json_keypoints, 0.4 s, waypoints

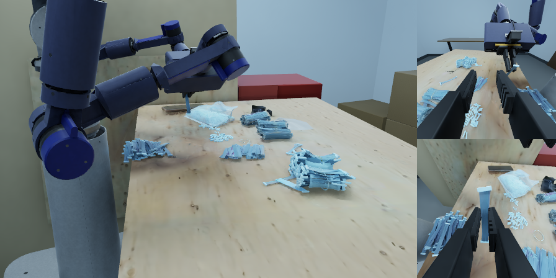R 301 -12 160, 6 82 -57, 100 -7 0, 8. L 375 79 200, -7 -98 -18, -100 7 -1, 23. Camera -4 -915 365, 36 87 -33, 93 -38 0
{"right": {"points": [294.2, -109.5, 228.6, 287.2, -10.6, 159.6, 315.3, -12.5, 159.7]}, "left": {"points": [383.8, 197.0, 221.1, 353.6, 80.8, 199.7, 396.7, 77.6, 199.9]}}

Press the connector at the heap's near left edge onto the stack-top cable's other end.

{"right": {"points": [252.2, -54.5, 221.7, 244.6, 1.7, 115.3, 267.7, 0.6, 115.6]}, "left": {"points": [383.8, 197.0, 221.0, 353.6, 80.8, 199.5, 396.7, 77.6, 199.9]}}
